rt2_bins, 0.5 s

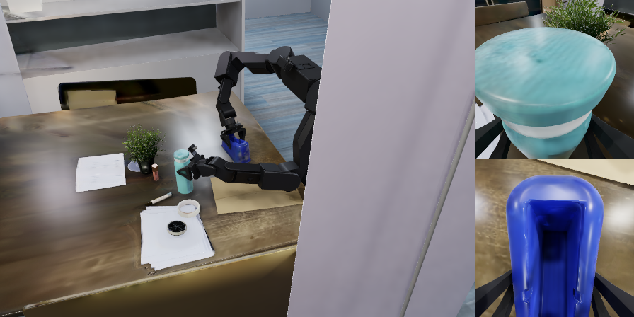R 253 -171 62, -10 55 -83, 99 14 -3, 72. L 577 47 150, 65 -68 -34, -72 -70 1, 69. Camera 879 1541 1228, -29 -77 -56, -94 35 0

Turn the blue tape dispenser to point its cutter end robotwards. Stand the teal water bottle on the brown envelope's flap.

0 135 120 128 129 127 56 176 87 151 133 128 128 135 182
